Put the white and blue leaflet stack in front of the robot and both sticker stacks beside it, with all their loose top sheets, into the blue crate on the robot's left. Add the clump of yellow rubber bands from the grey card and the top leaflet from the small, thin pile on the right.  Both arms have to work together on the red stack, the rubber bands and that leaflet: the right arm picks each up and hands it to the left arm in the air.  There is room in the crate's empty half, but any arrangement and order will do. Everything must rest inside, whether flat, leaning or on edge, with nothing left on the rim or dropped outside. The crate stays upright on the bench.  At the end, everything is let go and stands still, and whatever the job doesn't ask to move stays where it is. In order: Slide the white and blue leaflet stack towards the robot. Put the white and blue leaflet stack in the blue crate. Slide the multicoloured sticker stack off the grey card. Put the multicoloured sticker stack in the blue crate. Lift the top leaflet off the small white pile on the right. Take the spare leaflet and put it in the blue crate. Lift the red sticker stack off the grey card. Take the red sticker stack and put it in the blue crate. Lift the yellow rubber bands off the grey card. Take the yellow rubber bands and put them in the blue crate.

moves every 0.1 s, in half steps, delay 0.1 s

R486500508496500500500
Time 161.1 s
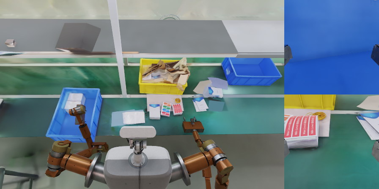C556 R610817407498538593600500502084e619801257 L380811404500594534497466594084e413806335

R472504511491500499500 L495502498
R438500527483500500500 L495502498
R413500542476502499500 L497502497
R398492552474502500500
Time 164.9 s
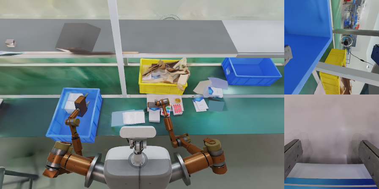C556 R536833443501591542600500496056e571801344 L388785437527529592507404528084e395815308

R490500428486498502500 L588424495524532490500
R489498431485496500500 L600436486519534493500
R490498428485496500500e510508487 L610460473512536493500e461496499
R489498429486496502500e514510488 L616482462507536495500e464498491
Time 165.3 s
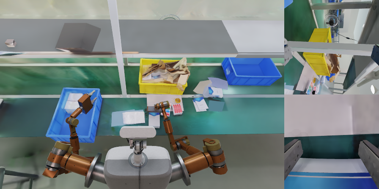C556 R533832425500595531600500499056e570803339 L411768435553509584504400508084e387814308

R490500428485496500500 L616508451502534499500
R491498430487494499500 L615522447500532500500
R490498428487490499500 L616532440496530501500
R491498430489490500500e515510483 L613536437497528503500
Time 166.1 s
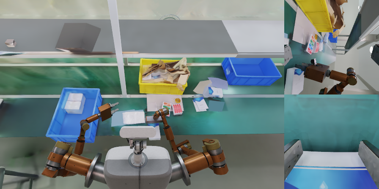C556 R530831399497598519600501509056e574807331 L457779410583513555511401507079e386814299

R499492496e512498519 L603538418498520501500
R497482514e511492539 L598540417500520500500e492496460
R508460542502502499500 L596554416501520497500e474494461
R517442562504506500500 L588566419500518496500
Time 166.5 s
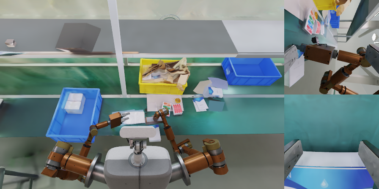C556 R530829399497598518599501511056e576807334 L479787393590513541512401505071e388814290

R541444580511512500500 L581574418500516494500
R563452591516516498500 L576578415503516490500e466492470
R574470597518520497487 L569584414501518491500e455494486
R577486600519520499487 L561588415500518494500
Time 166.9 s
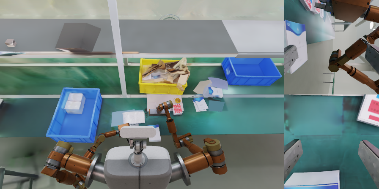C556 R541818418501596528600499500047e579803346 L498805372596507527506400501071e385812283

R578494598519520499495 L560596435500518494500
R580494601519522499500 L559604453499518492500
R576490597519520499500 L546588486500514494500
R573488591516520498500e515490522 L537572507499512496500e532508554
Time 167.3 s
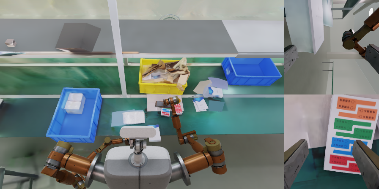C556 R557817440507591541599500485043e586801352 L510826361599502514502400500071e385813286

R554490564513514499500e503492514 L525546514499508496500e518506549
R531492539509508501500 L513528512
R514496518 L505512507
R504498505
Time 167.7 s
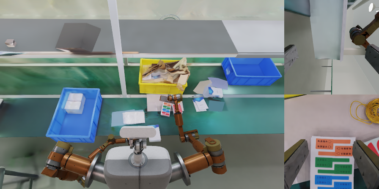C556 R565815449510588546597500477043e588800354 L513833363599501511501400501071e389814292

hold
hold
L510500503
L517500504
L535498505502502499500
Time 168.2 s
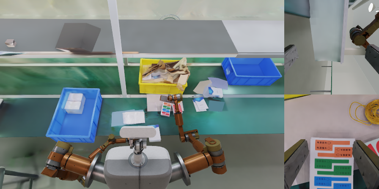C556 R565815449510588546597501477043e588800354 L515833364599500511500400501071e391814294

L549498508e523500536
L555496512e525500540
L555498512
L540498508500500500460
